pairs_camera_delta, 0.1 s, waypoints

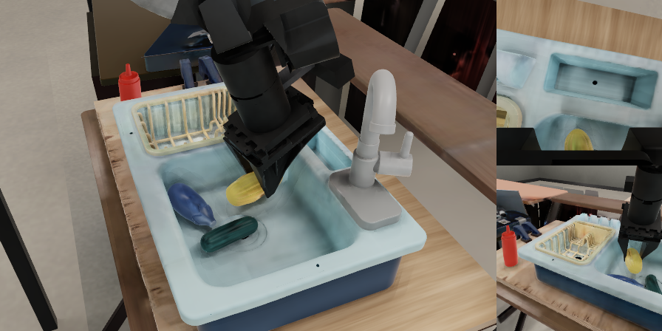R 16 21 621, 31 60 74, 56 52 -65, 27. Camera 460, -1 -78 -63

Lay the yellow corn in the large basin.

position x=+1 y=+0 z=+2 rotation rx=+0.8 ry=+0.1 rz=-0.3 grip=-27
